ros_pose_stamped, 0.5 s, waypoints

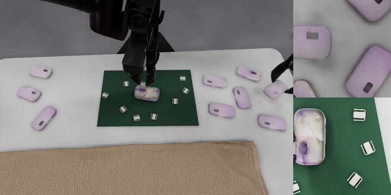R 383 -25 46, 14 -3 -99, -21 -98 0, 19. L 412 453 39, -1 0 -100, -86 -52 0, 47. Camera 715 -23 559, -47 1 -88, 4 100 -1
right_pose: {position: {x: 0.3827, y: -0.0250, z: 0.0455}, orientation: {x: 0.992, y: -0.108, z: 0.070, w: 0.006}}
right_gripper: {position: 0.0192}
left_pose: {position: {x: 0.4123, y: 0.4535, z: 0.0389}, orientation: {x: 0.871, y: -0.491, z: -0.004, w: 0.000}}
left_gripper: {position: 0.0466}

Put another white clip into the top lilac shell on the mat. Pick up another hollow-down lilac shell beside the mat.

right_pose: {position: {x: 0.3972, y: -0.0265, z: 0.0385}, orientation: {x: 0.990, y: -0.121, z: 0.071, w: 0.007}}
right_gripper: {position: 0.0144}
left_pose: {position: {x: 0.4121, y: 0.4534, z: 0.0389}, orientation: {x: 0.871, y: -0.491, z: -0.005, w: 0.001}}
left_gripper: {position: 0.0390}
